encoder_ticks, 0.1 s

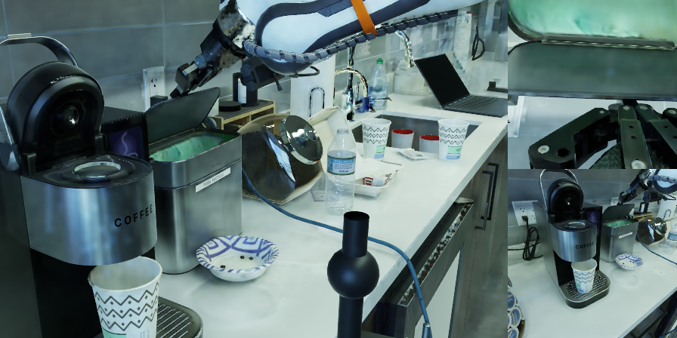R joints 7 29 2 -84 -3 161 0, 858 131 307, 73 11 -68, -16 99 -1, 0. Camera 165 862 486, 55 -77 -31, -81 -58 0
2123,2373,2076,1087,2015,3885,2048,0

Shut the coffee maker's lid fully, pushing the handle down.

2120,2325,2074,1010,2020,3897,2056,0
